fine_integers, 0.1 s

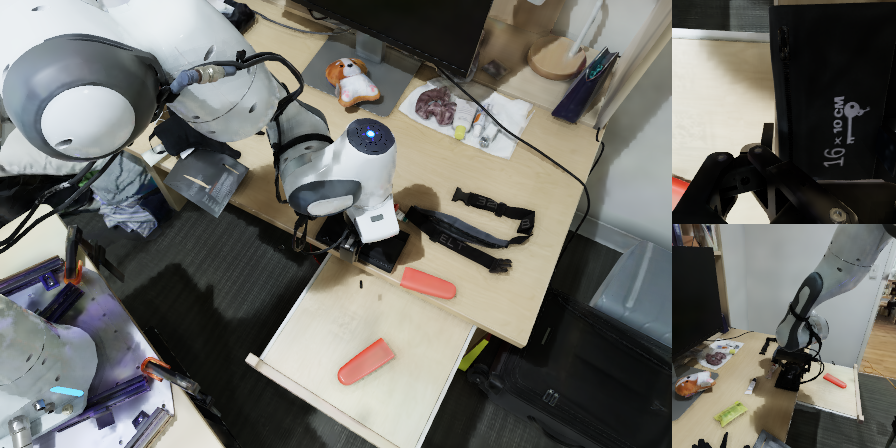R 553 -154 14, -2 -2 -100, 94 34 -2, 74. Camera 231 -433 931, 30 34 -89, 74 -67 0
55290,-15356,1449,-18021,-25668,378,7364

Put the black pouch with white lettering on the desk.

55793,-14632,1442,-18128,-25581,76,8760
